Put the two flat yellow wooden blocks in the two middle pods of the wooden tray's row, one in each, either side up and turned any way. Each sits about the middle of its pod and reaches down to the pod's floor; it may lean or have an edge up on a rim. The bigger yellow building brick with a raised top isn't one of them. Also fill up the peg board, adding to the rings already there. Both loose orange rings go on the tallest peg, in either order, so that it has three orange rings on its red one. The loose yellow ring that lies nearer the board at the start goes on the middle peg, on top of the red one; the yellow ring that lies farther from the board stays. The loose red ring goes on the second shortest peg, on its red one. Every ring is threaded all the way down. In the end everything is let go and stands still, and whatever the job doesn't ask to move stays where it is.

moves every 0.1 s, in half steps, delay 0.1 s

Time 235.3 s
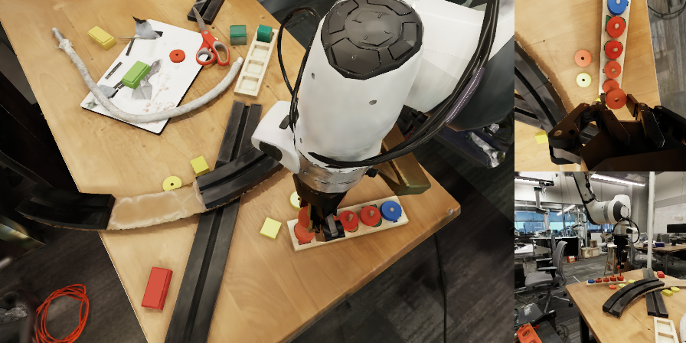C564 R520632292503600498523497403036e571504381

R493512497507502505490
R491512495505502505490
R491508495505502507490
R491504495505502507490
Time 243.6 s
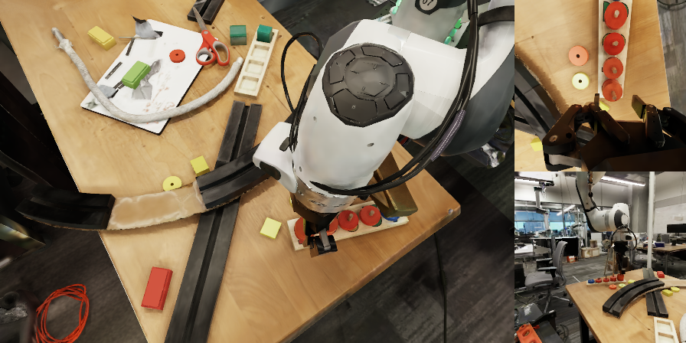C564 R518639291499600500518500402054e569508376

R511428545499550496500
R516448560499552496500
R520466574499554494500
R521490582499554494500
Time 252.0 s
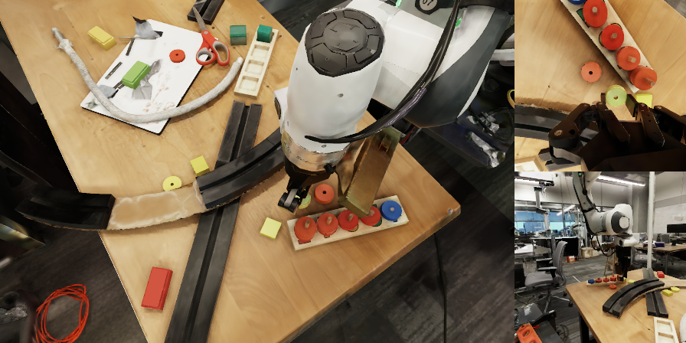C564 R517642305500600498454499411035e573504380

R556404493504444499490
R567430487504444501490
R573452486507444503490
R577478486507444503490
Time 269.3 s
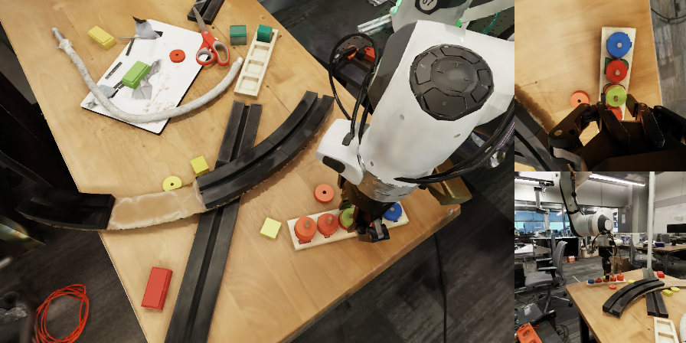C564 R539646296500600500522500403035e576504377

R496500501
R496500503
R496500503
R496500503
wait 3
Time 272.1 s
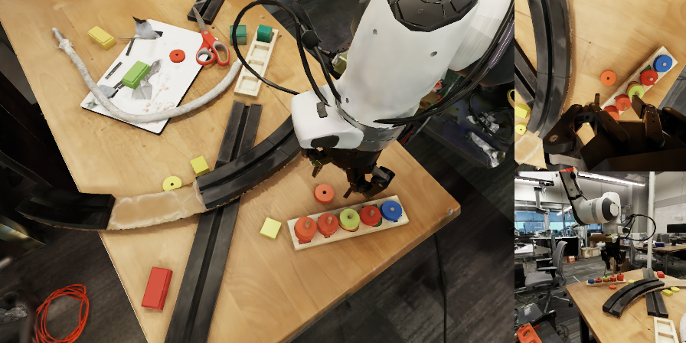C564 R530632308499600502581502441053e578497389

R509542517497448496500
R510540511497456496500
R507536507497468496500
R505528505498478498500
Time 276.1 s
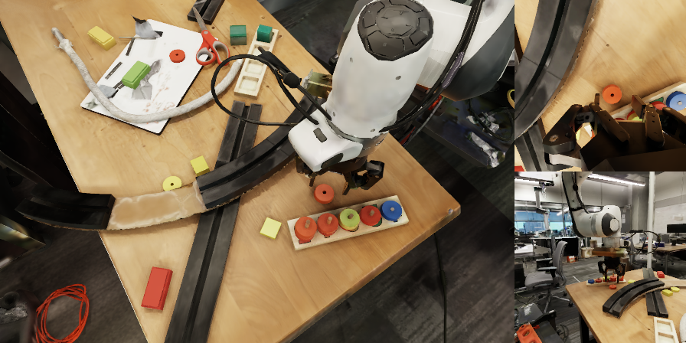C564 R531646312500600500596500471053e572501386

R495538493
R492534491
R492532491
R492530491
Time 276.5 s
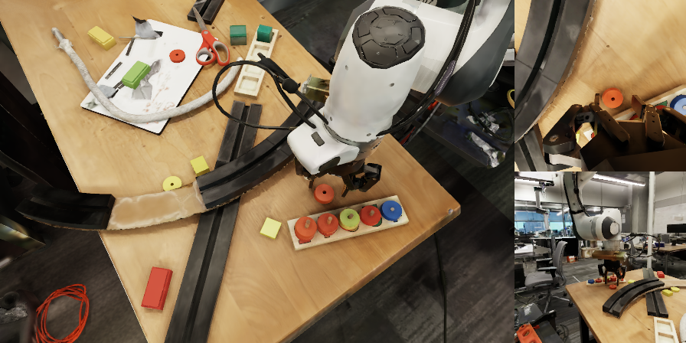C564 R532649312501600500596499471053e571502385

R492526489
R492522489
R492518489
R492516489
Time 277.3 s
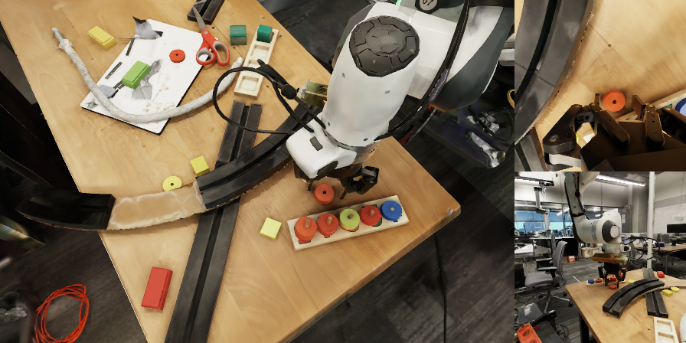C564 R531652312501600500596500471052e570503383

R497502492502502502460
R498498498500502500460
R500498502502502500463
R501498504502502500463
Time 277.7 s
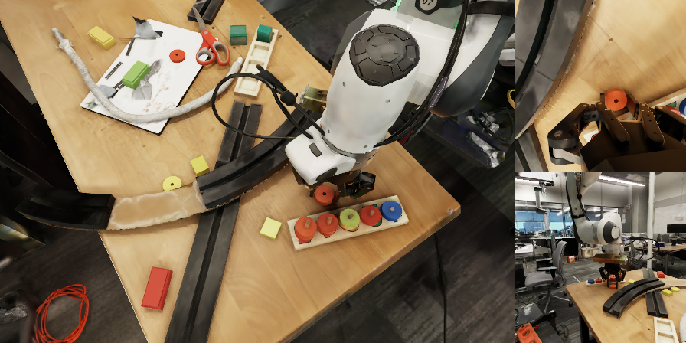C564 R530653311500600500596500471037e569504382

R503498504502502500463
R503498504
R503498504
R503498504
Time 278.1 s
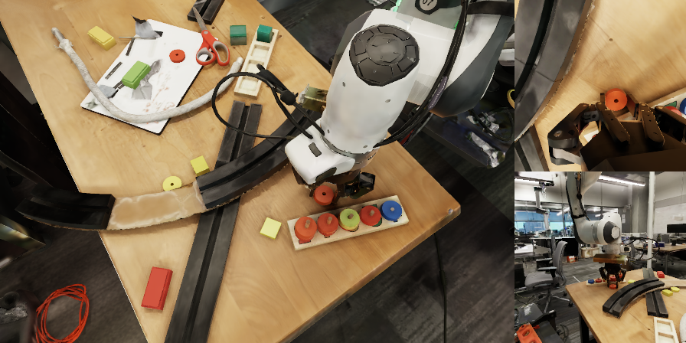C564 R530653311500600500596501471037e569504382

R503498504
R503498504
R503498504
R501498504
R501498504
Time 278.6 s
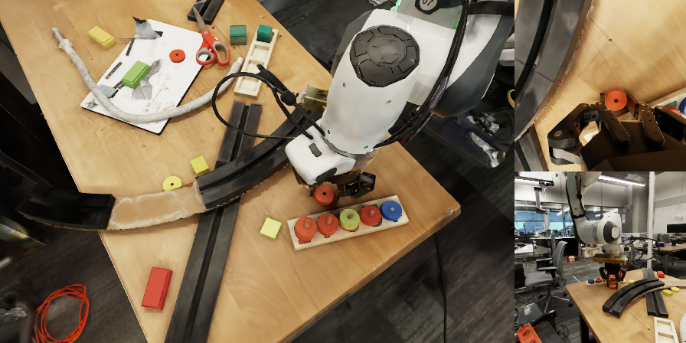C564 R531653311500600501596500470037e569504382

hold
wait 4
R500490502
R500482502
R500460500498502500490
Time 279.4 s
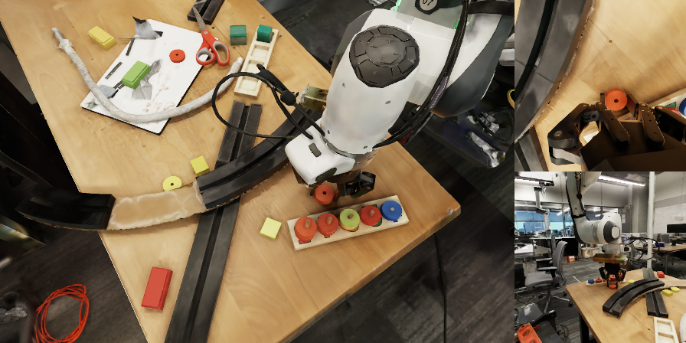C564 R531653311500600501596500470037e570504382

R500440498498506500490
R502424498498522500490
R504416497498538498490
R507414493496548499490
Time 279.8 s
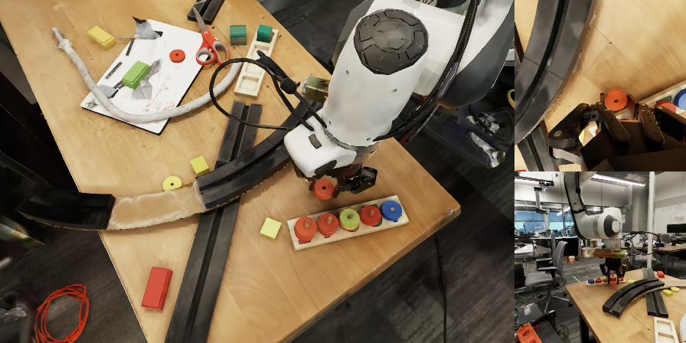C564 R529646311499600502594502466037e572501385

R509416491495552497490
R506420485495556497490
R500424478495556497490
R492434465495556497490
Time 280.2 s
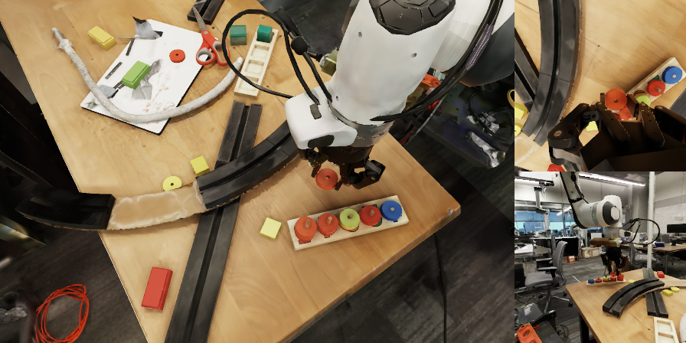C564 R529634311499600502582502443037e577497390

R486442454495556497490
R480462440495556497490
R475478431495556497490
R472498426495556495490
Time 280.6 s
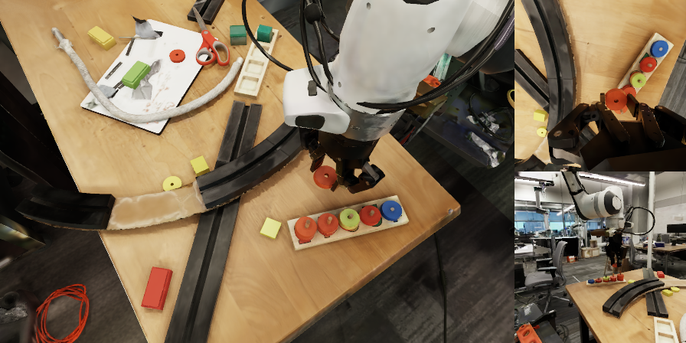C564 R526625306498600502563503422037e579496391

R469518420497556494490
R477526435497540494490
R481540442497536494490
R486544450497534494490
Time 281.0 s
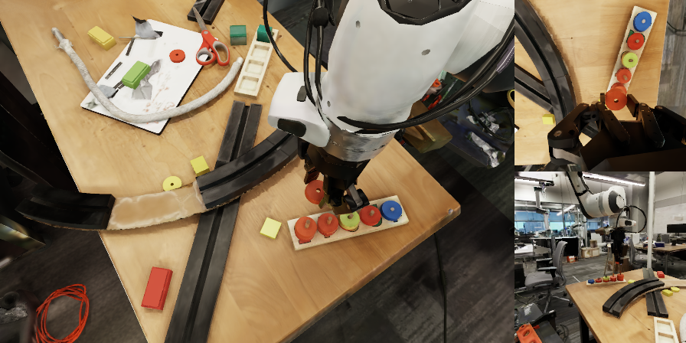C564 R522624299498600502542503409037e577499386

R486544454497534494490
R492536461497526494490
R495534466495518495490
R500532472495512495490
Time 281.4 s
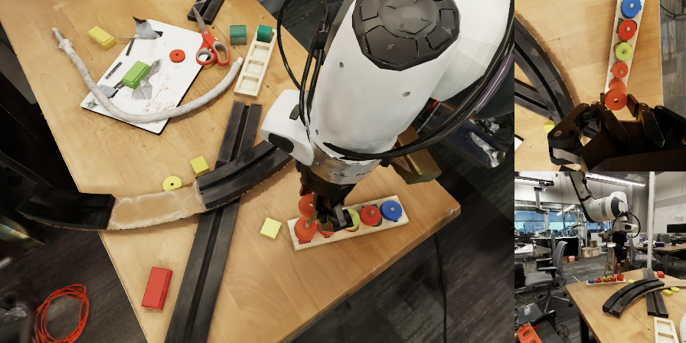C564 R520629295498600503528503404037e575502382

R500532476495510495490
R500532476495508495490
R500530476493508495490
R500530476493506495490
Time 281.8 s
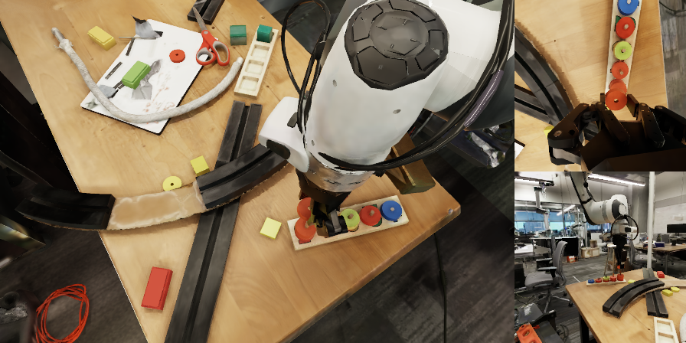C564 R520632295498600504524504403037e574504380

R500530476493504495490
R500526474491502497490
R500520474491502497490
R500516474491502497490
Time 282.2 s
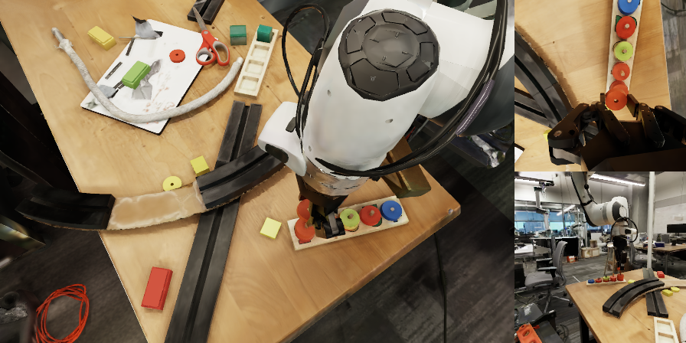C564 R520634295499600504523504403037e573504379

R500514474491502497490
R500514474491502497490
R500514474491502497490
R498514478493502497490
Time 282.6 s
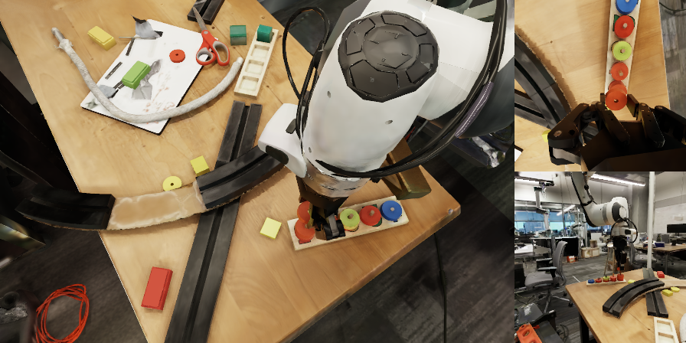C564 R520634294499600503523503403037e573505378

R498512486
R499506492
hold
hold
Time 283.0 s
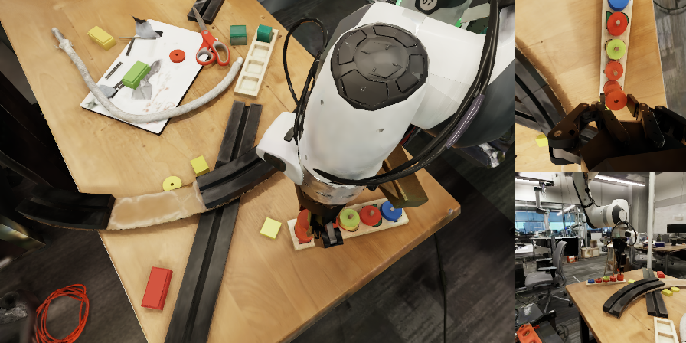C564 R520636292500600501521501402037e572506377

R500496502
R501496504
R501498504
R501498504
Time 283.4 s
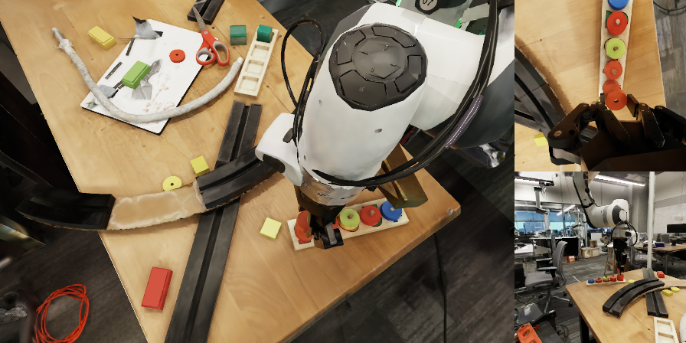C564 R520636292500600500522500403037e572506377

R501498504
R503498504
R503498504
R503498504
R503498504
R503498504
R503498504
R503498504
R503498504
R503498504
R503500504
R503502506
R503502506
R503502506
R503500504
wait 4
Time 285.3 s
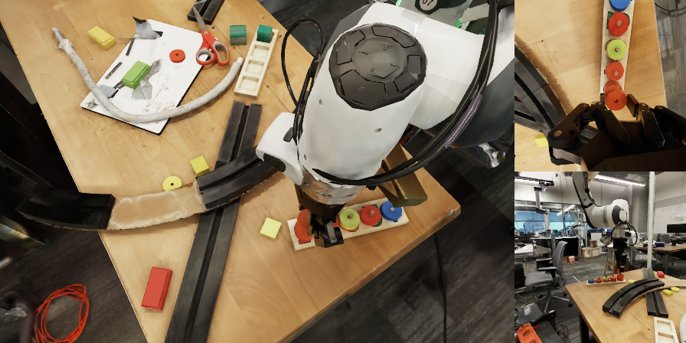C564 R520636292501600501522501403037e572506377

hold
hold
hold
R498502498
R497502496
R497502496
R497502496
R497502496
R497502496
R497502496
R497502496
R497502496
R497502496
R497502496
R498502498
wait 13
R500504498
R500510498
R500516498
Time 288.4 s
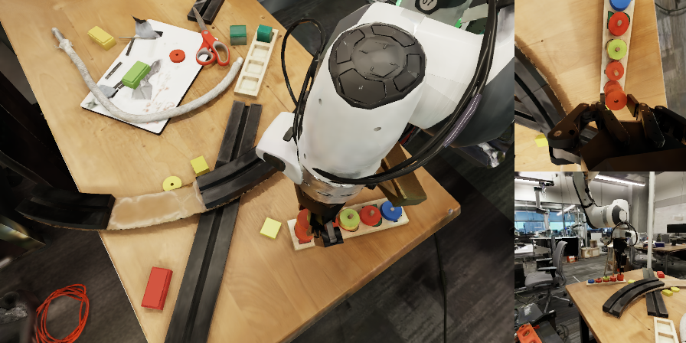C564 R520636292501600501522500403037e572506377

R500520498
R500522498
R500520498
R500520498
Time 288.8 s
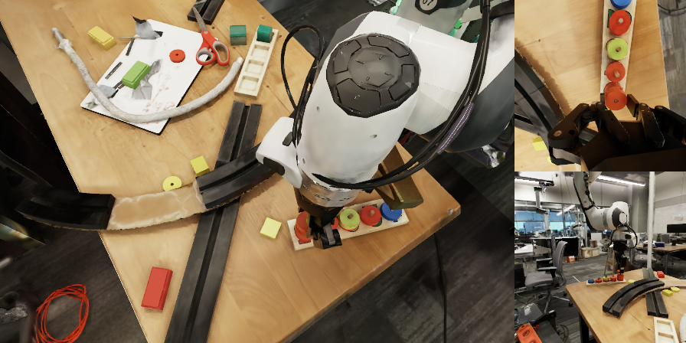C564 R520639292501600501522500403037e572507376

R500518498
R498512498
R498508498
hold
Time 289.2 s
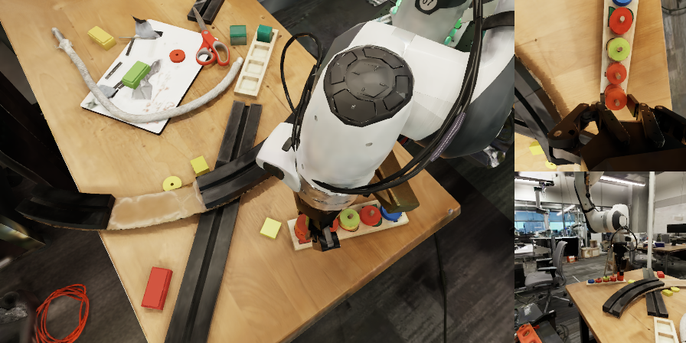C564 R520642292501600501522500403037e571508375

hold
hold
hold
R500498500500500500518
R500498502500500500518
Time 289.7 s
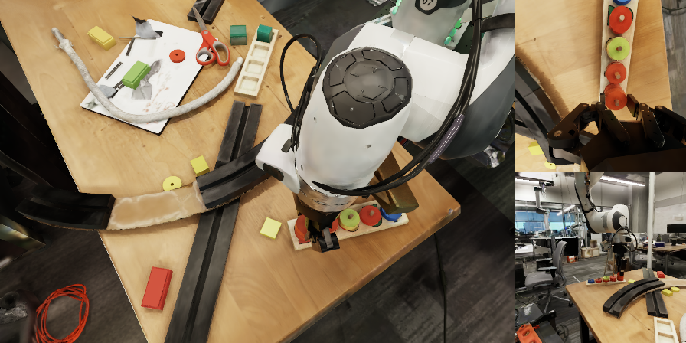C564 R520642292501600500522500403037e571509375

R500490502500500500518
R500482502500500500512
R498460502500504500500
R499438504500508500500
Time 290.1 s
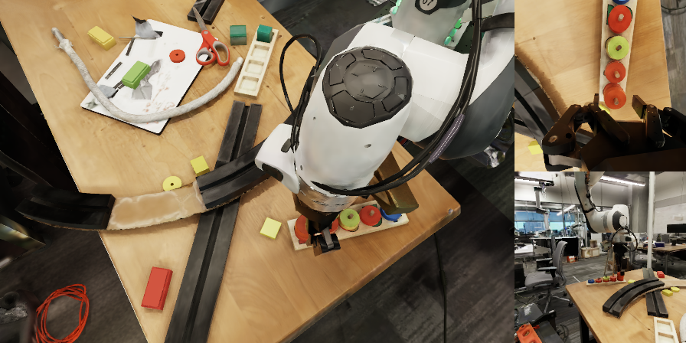C564 R519641291500600500522500403055e571508375

R489422510502524500494
R482414517504540497494
R463430522504550497495
R449450524504556497500
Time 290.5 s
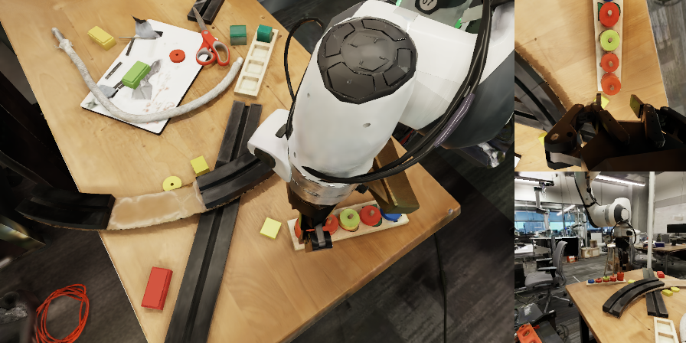C564 R516633290499600498511498401049e572507377

R447490525506558497500
R451520522506556497500
R472528513505540495500
R486542504505536495500
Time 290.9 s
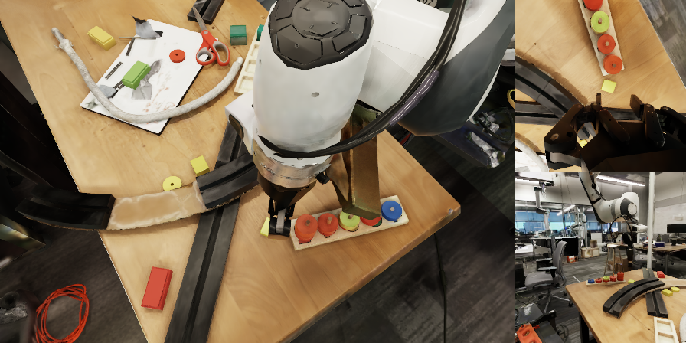C564 R506630294499600498484498401049e571507377

R496544499504534497500
R500542498504534497500
R499534496502526500500
R499528494500520500500
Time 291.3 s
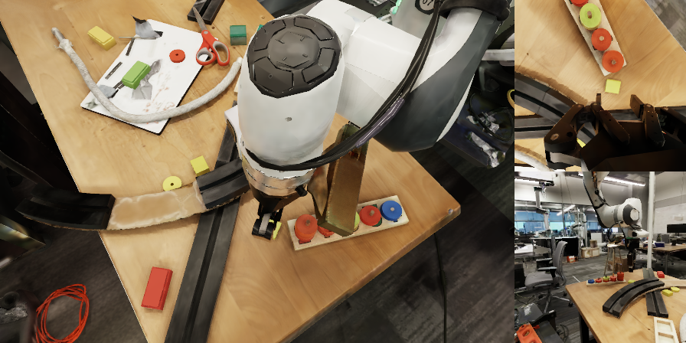C564 R505637295501600500468500405049e569510375

R499522494500514502500
R501520496500510502500
R501520496500508502500
R503518495500508500500
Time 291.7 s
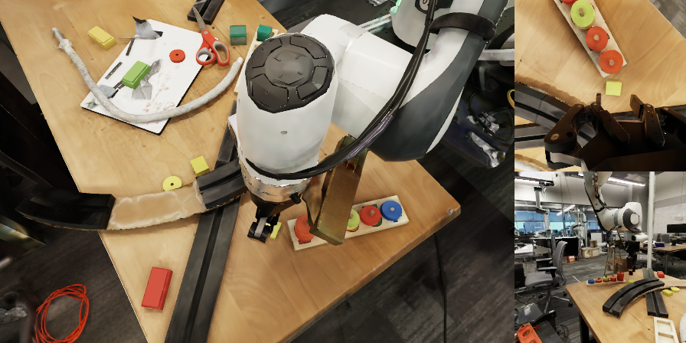C564 R504641295501600500463500407049e568512373

R503516495500506500500
R501516496
R501512496
R501506496
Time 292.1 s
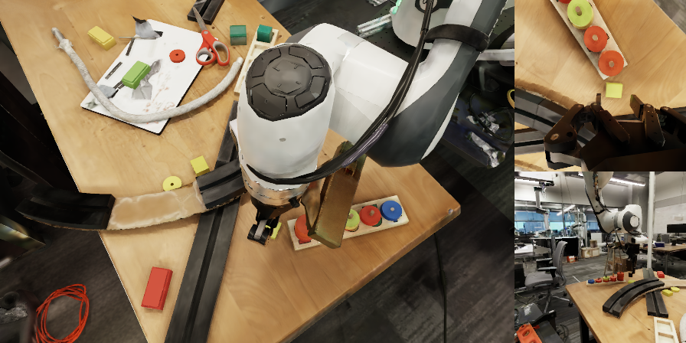C564 R505643294501600500462500408049e567513372

R501502496
hold
hold
hold
hold
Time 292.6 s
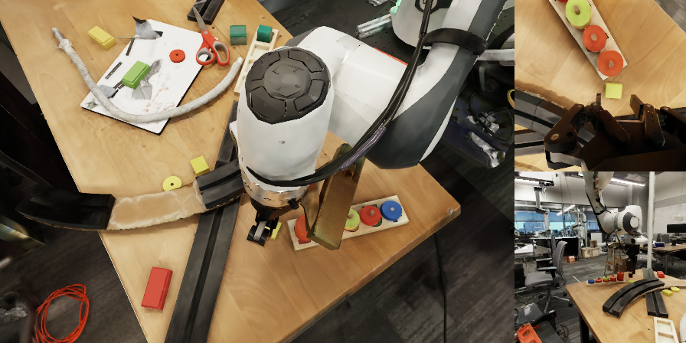C564 R504644294501600500461500408049e567513371

hold
hold
hold
hold
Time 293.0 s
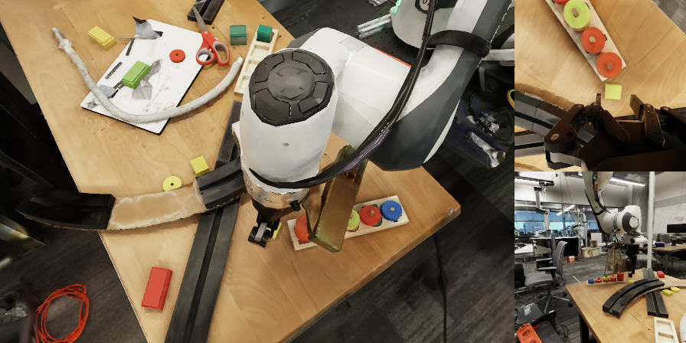C564 R505644294501600500460500408049e568513371

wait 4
R500506500
R500510500
R500522500
R498528498
R498530498
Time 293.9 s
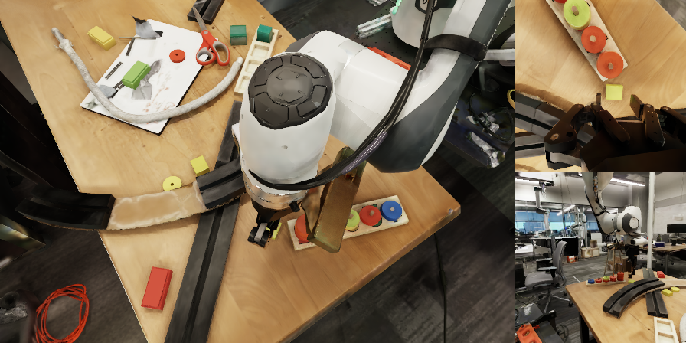C564 R505645294501600500460500408049e568514370

R498528498500502500500
R497524496
R497520496
R497516496
